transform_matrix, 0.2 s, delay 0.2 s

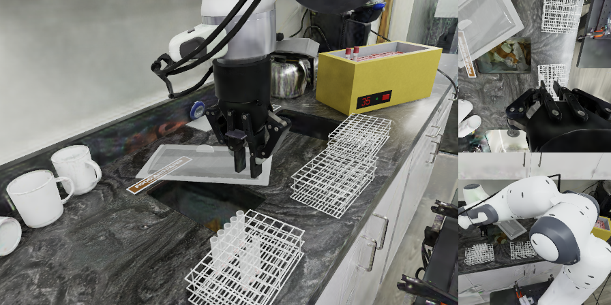R 394 386 160, 0 -2 -100, -99 -14 1, 27. Camera 105 671 414, 66 -57 -49, -68 -73 -7
matrix: 0.139 -0.990 -0.003 0.394 -0.990 -0.139 -0.018 0.386 0.017 0.005 -1.000 0.160; gripper: 0.027

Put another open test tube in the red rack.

matrix: 0.205 -0.979 0.000 0.396 -0.979 -0.205 -0.003 0.409 0.003 0.001 -1.000 0.114
